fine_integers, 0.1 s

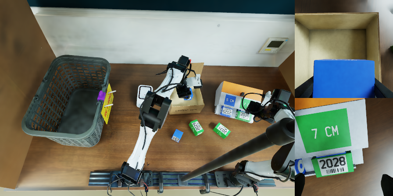R 313 -400 139, 45 -21 -87, -43 -90 0, 89. L 425 -40 142, 5 -49 -87, -100 -8 -1, 57. Camera -119 211 940, 54 -3 -84, 0 -100 4
31278,-40022,13876,28597,-6491,7622,8902,42531,-4035,14212,20113,-18660,5437,5675

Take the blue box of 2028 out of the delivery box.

31281,-40020,13868,28589,-6506,7614,8891,42469,-4063,13812,20084,-18562,5263,5106
